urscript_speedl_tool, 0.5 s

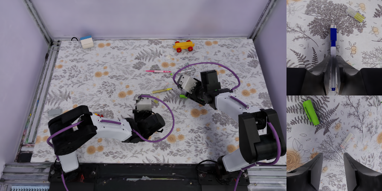R 235 916 530, -22 79 58, 45 -45 77, 37. L -21 944 437, 3 53 85, 100 -3 -2, 8. Camera 978, -2 87 50, 100 3 0

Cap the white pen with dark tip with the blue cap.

speedl(in_tool([-0.010, 0.015, 0.014, 0.08, -0.19, 0.32]), a=5) # right
rq_move(141) # right
speedl(in_tool([-0.002, -0.001, 0.001, 0.01, 0.00, 0.01]), a=5) # left
rq_move(255) # left
